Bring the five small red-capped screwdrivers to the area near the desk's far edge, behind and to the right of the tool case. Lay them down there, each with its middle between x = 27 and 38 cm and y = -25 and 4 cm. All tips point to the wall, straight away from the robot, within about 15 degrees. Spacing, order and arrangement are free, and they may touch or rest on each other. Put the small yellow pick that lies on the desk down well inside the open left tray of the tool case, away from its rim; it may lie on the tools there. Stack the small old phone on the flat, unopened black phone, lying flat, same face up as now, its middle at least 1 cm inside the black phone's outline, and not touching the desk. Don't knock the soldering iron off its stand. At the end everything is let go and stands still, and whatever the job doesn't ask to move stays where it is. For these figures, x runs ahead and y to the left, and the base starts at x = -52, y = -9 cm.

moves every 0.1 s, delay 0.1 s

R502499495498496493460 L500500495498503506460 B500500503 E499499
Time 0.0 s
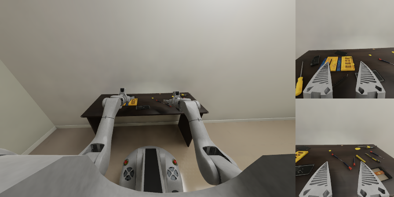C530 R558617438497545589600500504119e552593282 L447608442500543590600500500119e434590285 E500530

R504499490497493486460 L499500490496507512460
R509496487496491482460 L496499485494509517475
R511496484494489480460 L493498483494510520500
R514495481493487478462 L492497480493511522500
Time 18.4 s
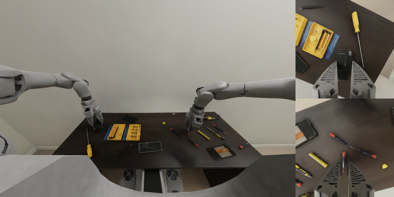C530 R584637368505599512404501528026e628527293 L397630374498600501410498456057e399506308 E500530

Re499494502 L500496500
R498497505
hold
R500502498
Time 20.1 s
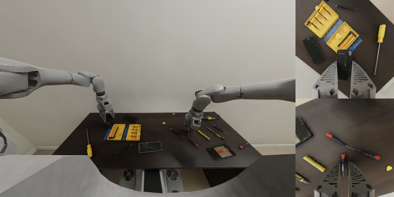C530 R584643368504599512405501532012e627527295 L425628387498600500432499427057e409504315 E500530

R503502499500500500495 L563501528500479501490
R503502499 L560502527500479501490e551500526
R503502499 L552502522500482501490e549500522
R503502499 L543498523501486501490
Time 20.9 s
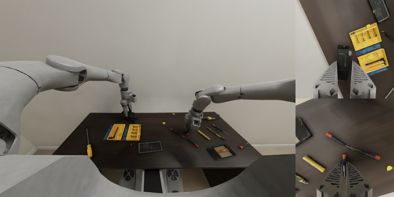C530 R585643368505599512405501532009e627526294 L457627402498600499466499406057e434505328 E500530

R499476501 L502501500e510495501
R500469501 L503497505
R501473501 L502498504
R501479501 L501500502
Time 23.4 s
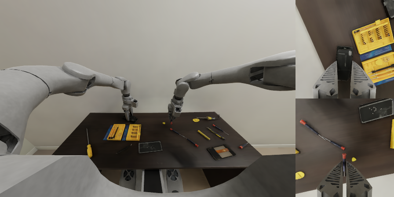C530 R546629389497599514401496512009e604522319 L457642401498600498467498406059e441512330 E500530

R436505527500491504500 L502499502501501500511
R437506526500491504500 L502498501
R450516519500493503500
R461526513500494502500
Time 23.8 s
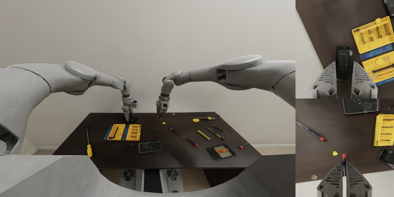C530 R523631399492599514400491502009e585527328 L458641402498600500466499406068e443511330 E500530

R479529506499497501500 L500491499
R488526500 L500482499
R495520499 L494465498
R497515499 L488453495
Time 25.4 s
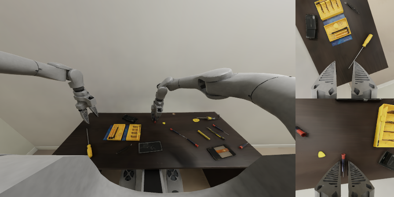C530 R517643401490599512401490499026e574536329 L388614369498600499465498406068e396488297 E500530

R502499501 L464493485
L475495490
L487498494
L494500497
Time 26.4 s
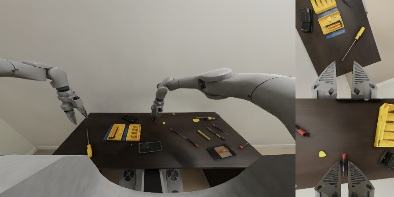C530 R518642401490599512400491499026e574536329 L377611365498600500466499406068e392490291 E500530

hold
R500491500
R500483500
R500470500500495501506
R502462499500490500506
R507473499499479499500
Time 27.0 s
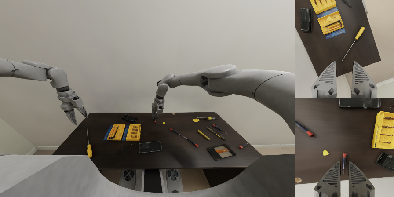C530 R519633399491599511401492491031e574532329 L377611365498600500466499406068e392490291 E500530

R509488498499470499500
R508495491497467499500
R506495489497466499500
R510496488497462497500e493477502
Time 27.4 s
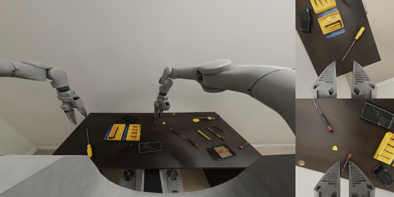C530 R524632399491599507412495454031e569527330 L377611365498600500466499406068e392490291 E500530

R513495487497457496500e503471502
R513493487497453496500e510467501
R514492485497451496500e516467500
R513493484498452496500e519468498
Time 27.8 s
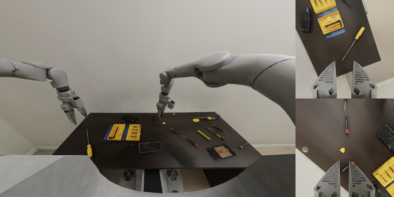C530 R532632395496600501449499414031e571520331 L377611365498600500466499406068e392490291 E500530

R508493488499461498500
R509495491500466498500
R510496491500467498500
R508503491500473499500
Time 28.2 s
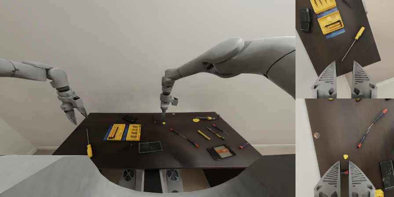C530 R537631392501600501500501400031e577511330 L377611365498600500466499406068e392490291 E500530

R507511492500480500500
R505516494499489500500
R502517498500496500500e495505501
R501512499e494502501
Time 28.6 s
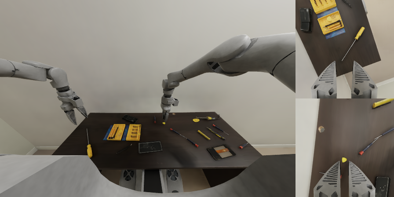C530 R540637390501600501518501402031e580510329 L377611365498600500466499406068e392490291 E500530

R497503499
hold
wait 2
R499502500499499500500
R499505501500498500500
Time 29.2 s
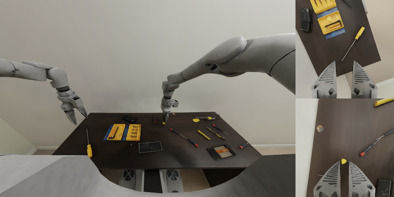C530 R539638391501600502519502402031e579510329 L377611365498600500466499406068e392490291 E500530

R500507498499497500500
R501507498499497500500
R501507499499497499500
R502505498
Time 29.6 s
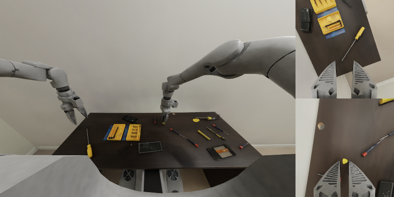C530 R538640391500600502522502402031e579512330 L377611365498600500466499406068e392490291 E500530

R502505496
R503506496
R503507497e496499501
R502506497e495498501
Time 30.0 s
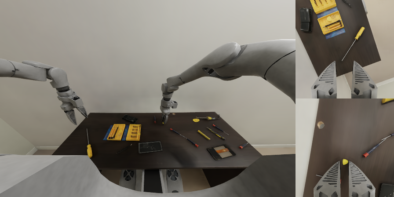C530 R540643390501600500523500403031e578513330 L377611365498600500466499406068e392490291 E500530

R497501500
R499500502
R500500501
R500501500
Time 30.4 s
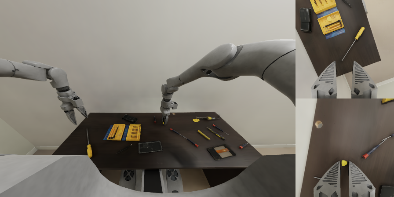C530 R539644390501600501524500403031e577513330 L377611365498600500466499406068e392490291 E500530

R500502499
R500503499
R500503499
R500503500
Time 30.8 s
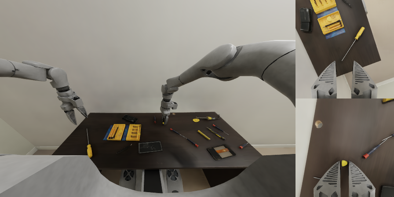C530 R539644390501600501523500403031e577514330 L377611365498600500466499406068e392490291 E500530

R500502500
R500500500
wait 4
R500501500
R500501500500500500495
R500502499500500500495
R500502499500500500495
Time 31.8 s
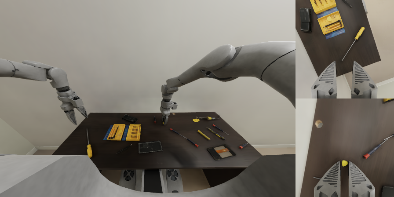C530 R539645391501600501523501403028e577514330 L377611365498600500466499406069e392490291 E500530

R501502499500500500495
R501502499500500500495
R501500498500500500495
R501500499500500500495
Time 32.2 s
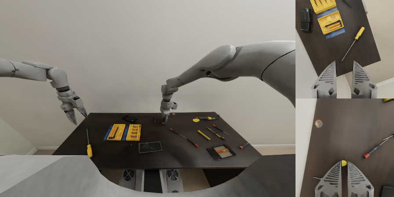C530 R538645390501600501524501403020e577514330 L377611365498600500466499406069e392490291 E500530

R501500499500500500495
R501500499500500500495e496496501
R501500499500500500507e496496501
R501492500
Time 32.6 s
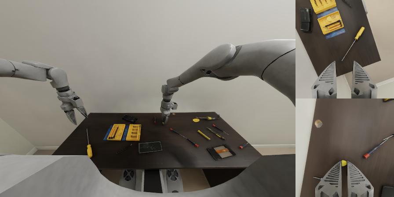C530 R538645390501600501524501403019e577512330 L377611365498600500466499406069e392490291 E500530

R501485499
R500472500
R501463499
R501474499
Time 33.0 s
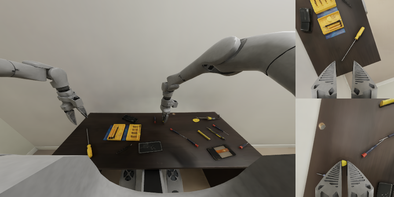C530 R539636390501600502524501403019e577507329 L377611365498600500466499406069e392490291 E500530

R500488499
R500497497
R500498497
R500498497
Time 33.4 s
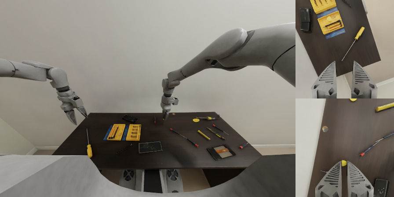C530 R539634391501600502524502403019e577504329 L377611365498600500466499406069e392490291 E500530

R500498497
R499498498
hold
hold
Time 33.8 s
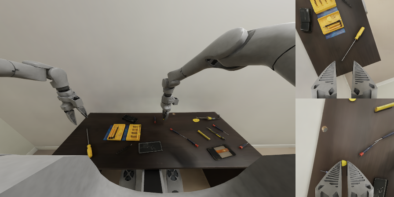C530 R539633390501600501524501403019e577504329 L377611365498600500466499406069e392490291 E500530

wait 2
R493500498499502501500
R486499496499504501500
R473500494500507503500
R462500491500510504500
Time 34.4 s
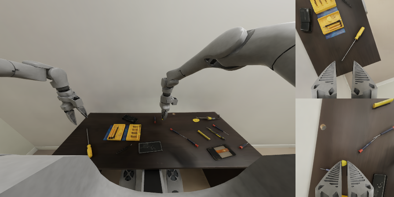C530 R532632388498600500517500402019e575504329 L377611365498600500466499406069e392490291 E500530

R450500490500513505500
R442500488500515506500
R440500488501515506500
R439500488502516506500
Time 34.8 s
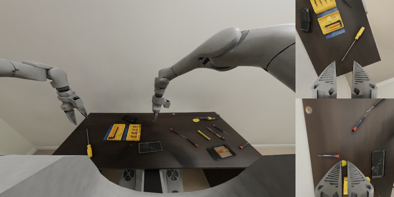C530 R508630382488599500496499400019e568506330 L377611365498600500466499406069e392490291 E500530

R438500487502517507500
R440501486502516506500
R441502486502516505500
R439502487503516506500
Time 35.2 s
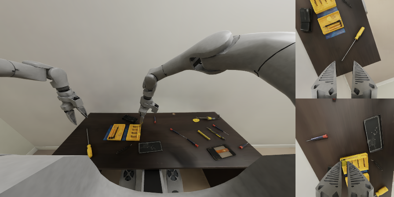C530 R480628376478597506471499404019e560510330 L377611365498600500466499406069e392490291 E500530

R439502487504516506500
R440502486504517505500
R441502486504516505500
R440501487505515505500
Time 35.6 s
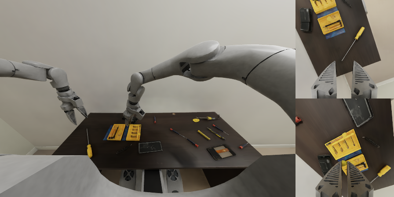C530 R458627370472595515451500413019e551516329 L377611365498600500466499406069e392490291 E500530

R452511490504512504500
R463522492503509503500
R481527496502506501500e486534492
R493527498e494531494
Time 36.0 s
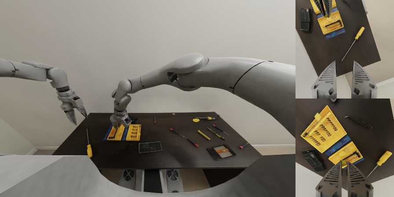C530 R438632366469592524438500422019e541526326 L377611365498600500466499406069e392490291 E500530

R502523501
R502515501
R502509503502500500514
R502505504502500500511
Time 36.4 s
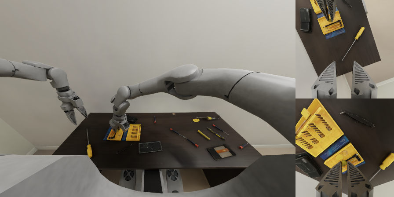C530 R438638365469592524437499422024e539532325 L377611365498600500466499406069e392490291 E500530

R503504503501500499506
R503503504e500508499
R503503503e501508499
R505504504
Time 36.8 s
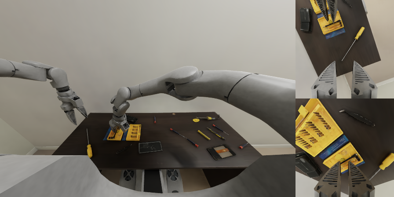C530 R438638365469592524438499422029e539533325 L377611365498600500466499406069e392490291 E500530

R503501504
R502500503
R501500502
hold
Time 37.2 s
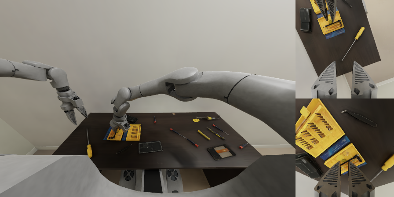C530 R438639366470592525437501422029e540534325 L377611365498600500466499406069e392490291 E500530

hold
hold
hold
R502491500
R503483500
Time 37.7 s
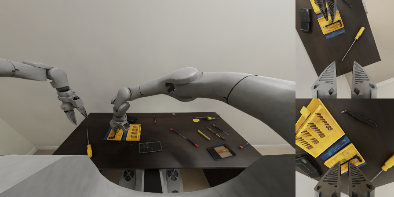C530 R439638366470592525437501422029e542533325 L377611365498600500466499406069e392490291 E500530

R519478496499501499500
R535477494498502499500
R552485494498503498500
R563493493498503498500e559492510
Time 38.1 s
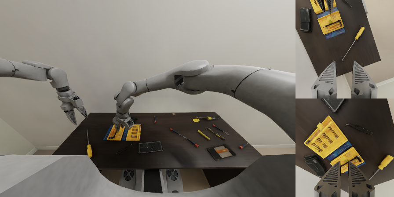C530 R451631363472593524436501423029e553528329 L377611365498600500466499406069e392490291 E500530

R568498490497503498500e562495505
R569499490497503498500
R569499491498504497500
R569498491498504497500
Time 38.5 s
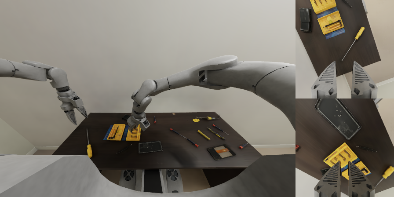C530 R479630359477595522433501425029e577525329 L377611365498600500466499406069e392490291 E500530

R568498490497503498500
R569498490497503498500
R568498489497503498500
R566498487496503499500
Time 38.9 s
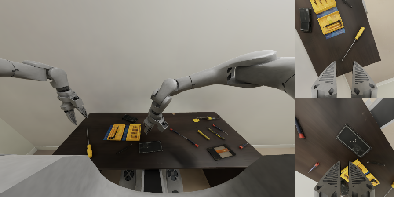C530 R508631356482596520430502428029e598522322 L377611365498600500466499406069e392490291 E500530

R565498487496503499500e549502467
R565498487497503498500e546504463
R565499485496503499500
R565499484496503499500
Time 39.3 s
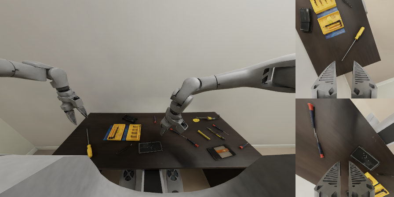C530 R535630352486598517428502431029e616522308 L377611365498600500466499406069e392490291 E500530

R565498486496503499500
R564498485496503499500
R564499485496504499500
R563499484496504499500
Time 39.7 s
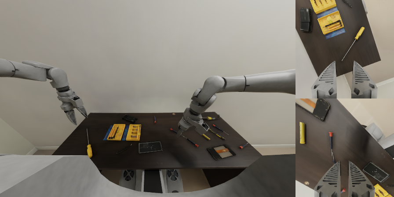C530 R563630348491599513425502433029e628524292 L377611365498600500466499406069e392490291 E500530

R553505485497503499500
R543511487497502500500
R522515490497501501500
R507518492
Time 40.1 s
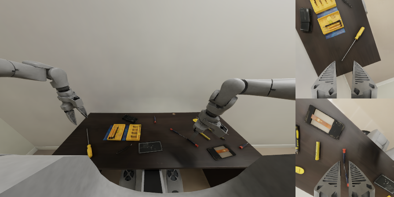C530 R583634345494599511424502436029e633527280 L377611365498600500466499406069e392490291 E500530

R498512494
R495505494
R495501496
R495501496
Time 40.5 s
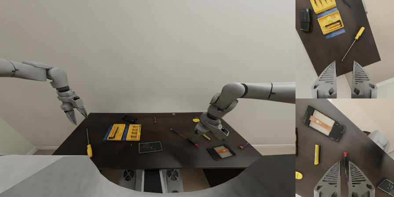C530 R583637344493599511423502436029e633528279 L377611365498600500466499406069e392490291 E500530

R495501496
R495501496
R496501497
R497500498
R498500499
hold
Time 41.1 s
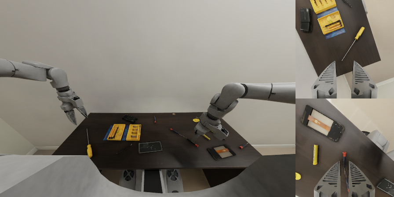C530 R583637344493599510423501436029e633528279 L377611365498600500466499406069e392490291 E500530

hold
R499506500
R499511500
R501513501
R502512501
R502510501
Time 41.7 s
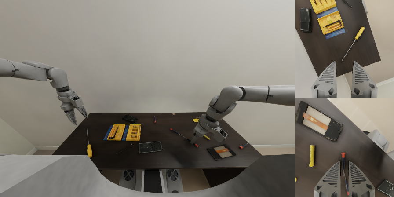C530 R582641343492599510423500436029e633529279 L377611365498600500466499406069e392490291 E500530

R502508501
R502505502501501499477
R502502502501501499477e500494502
R503500502500500499494e500494502
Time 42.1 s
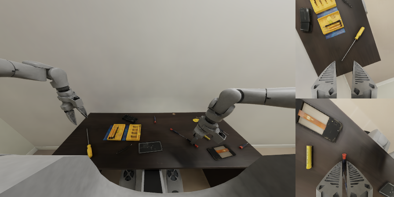C530 R581643342492599510423500436009e633529279 L377611365498600500466499406069e392490291 E500530

R500500500500500500500 B500500500
hold
hold
R501499500
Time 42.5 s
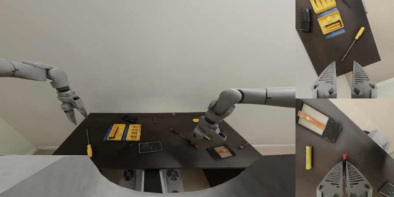C530 R581643342492599509423500436009e633528279 L377611365498600500466499406069e392490291 E500530

R501498500
R501498500
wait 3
R500490500
R500482500
R494472511501502500500
